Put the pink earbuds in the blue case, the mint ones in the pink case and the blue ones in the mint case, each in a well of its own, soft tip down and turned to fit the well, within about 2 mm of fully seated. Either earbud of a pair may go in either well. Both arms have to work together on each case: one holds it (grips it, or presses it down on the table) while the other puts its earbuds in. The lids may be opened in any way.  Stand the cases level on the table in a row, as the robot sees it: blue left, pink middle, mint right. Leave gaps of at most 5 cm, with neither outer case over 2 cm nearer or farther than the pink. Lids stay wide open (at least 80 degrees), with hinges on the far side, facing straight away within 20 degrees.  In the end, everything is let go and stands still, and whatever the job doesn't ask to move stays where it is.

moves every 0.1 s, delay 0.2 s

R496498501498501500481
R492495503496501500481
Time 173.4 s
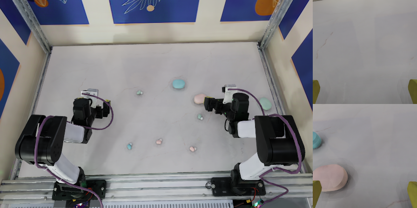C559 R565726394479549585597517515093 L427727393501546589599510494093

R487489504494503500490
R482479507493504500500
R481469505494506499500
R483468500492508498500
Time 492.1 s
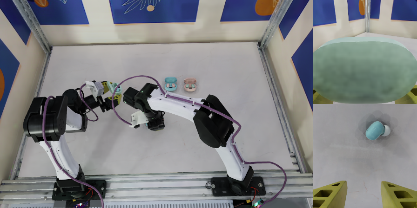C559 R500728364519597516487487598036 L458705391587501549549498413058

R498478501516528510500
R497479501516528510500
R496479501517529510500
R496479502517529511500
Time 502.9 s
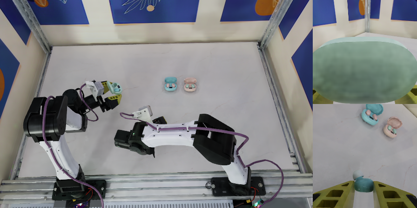C559 R501715360528552581578439512020 L458705391587501549549498413058

R498477498506476485500
R497477498506476485500
R497477497506476485500
R497477497506476484500
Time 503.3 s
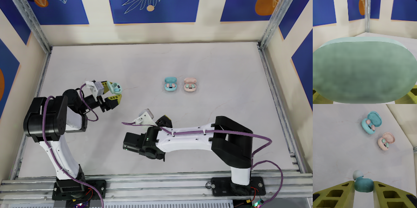C559 R505710359518547586561425528020 L458705391587501549549498413058

R496477497506476485500
R496477497506476485500
R497477496506476485500
R496478495505477486500 L512500490500504500490
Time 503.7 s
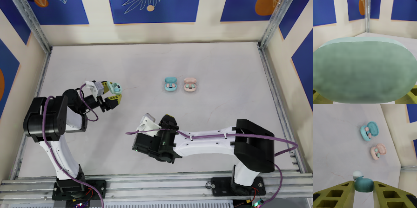C559 R508706357507544590537415539020 L458705391587501549549498413058

R495480494504477487500 L523500480500509500490
R491485495503482491500 L523500480500508500490
R492487495502481491500 L529498476501511500490
R493487494502480491500 L532497473502513500490
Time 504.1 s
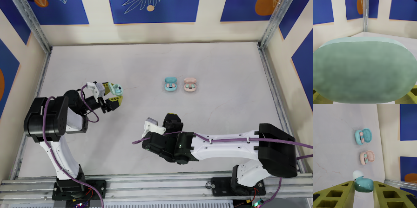C559 R511700356497541591513410541020 L461705388589502546546497411058

R494488495502483494500 L527497476502511500490
R494485495502482494500 L529497473502512500490
R494485496502481492500 L531497470502513500490
R495489496502484494500 L527497474502512500490
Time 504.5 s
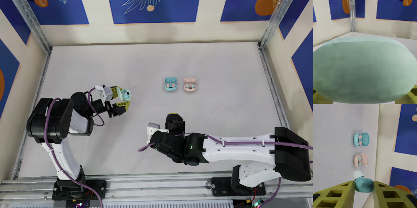C559 R511698355489542590495409542020 L469705382593502538538497407058

R496487496502483493500 L528497472502513499490
R497487496502481491500 L530497471502513499490
R497489497502484494500 L526498474502512500490
R498488496502482493500 L528499472501513500490
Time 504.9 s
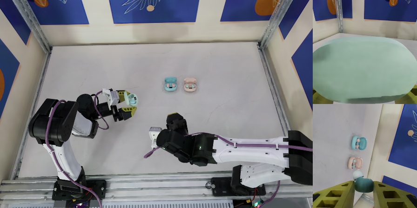C559 R513695353481544588477411540020 L478705374596501527527498404058

R498490495501481490500 L529498471501513500490
R498493495501483491500 L525499474500511500490
R499491494501482490500 L528499471500512500490
R499490493501480488500 L528500471500512500490
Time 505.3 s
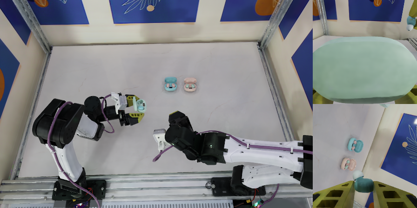C559 R514691353474546585462414535020 L487705366599501514514498401058

R498489495502483492500 L524500476500510500490
R497485494502482492500 L526500475500511500490
R496482494502480491500 L528500475500511500490
R495482495502482494500 L525500478500510500490
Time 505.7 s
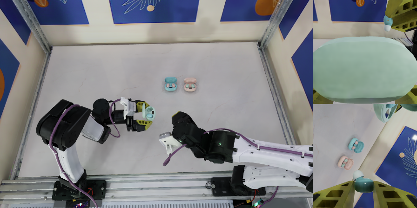C559 R517691351470551580445422530020 L494704359600501504504498400058

R493479495503482495500 L526500480500510500490
R492481494503482495500 L525500484500509500490
R492481495503482495500 L526501483500509500490
R491482496502486499500 L519505489498506501490
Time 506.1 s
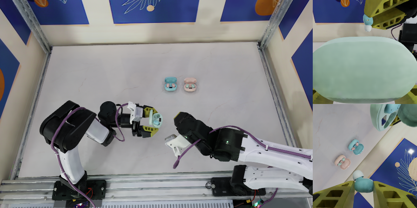C559 R519690350466557575432430522020 L502703351600500492492500400058

R485486498502488500500 L516508492497504502490
R481490498503489501500 L515509495497503502490
R479493500503490502500 L517509494497504502490
R480492501503491504500 L514510497496502502490
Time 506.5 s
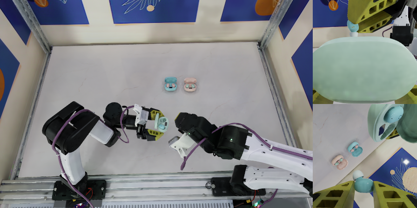C559 R519689349464560572425436515020 L507702346599499484484502401058

R479492501503493506500 L510511500496501503490
R479491502503495507500 L507511502496500503490
R478493503503496508500 L506510503496499503490
R477492504503496509500 L506510503497499502490
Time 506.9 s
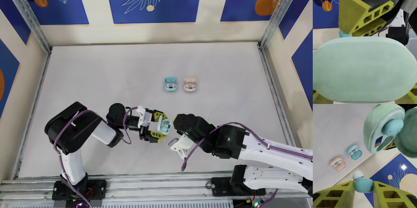C559 R518691349464562570421440513020 L509702344598499482482502402058

R477492504503496510500 L506510503497499502490
R478492503503496510500 L505509503497500502490
R480491502503496509500 L503505502
R482491502503496509500 L502502501
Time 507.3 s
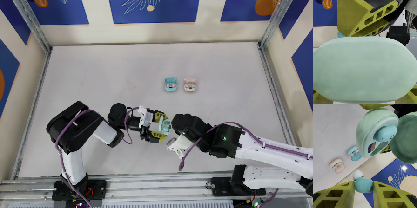C559 R516692349464562570421440513020 L510704345598500482482500402058

R483491502503496509500
R483491502503496509500
R484492501503496508500
R486493501502497508500
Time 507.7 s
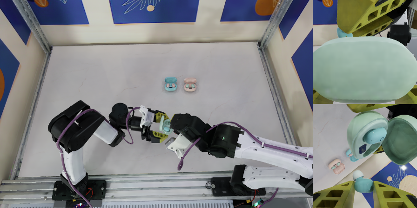C559 R515692350463561570422439512020 L510704345598501482482499402058

R488493501502498507500
R490492502502499506500
R493493502502499504500
R496496501
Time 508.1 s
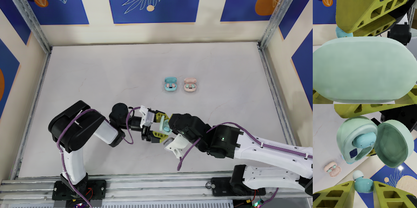C559 R513691350459559570424435510020 L510705345598501482482499402058

R498498500
hold
hold
hold
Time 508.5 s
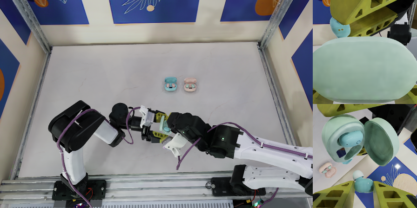C559 R512690350457557570426433509020 L510705345598501482482499402058

R499505499498501500500
R498508499497502500500
R497510499496503500500
R497509499496503500500
R497508500497503501500
R498507500498503502500
